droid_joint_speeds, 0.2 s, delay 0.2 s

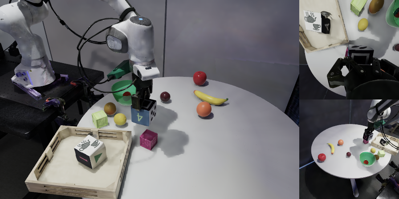R joints -1 30 -9 -109 6 139 -12, 629 -102 149, 0 -2 -100, -1 100 -2, 68. Camera 954 -795 721, -32 76 -57, 92 39 0

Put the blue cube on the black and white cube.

[-0.27, -0.15, -0.18, -0.10, 0.04, -0.06, -0.21, 0.69]
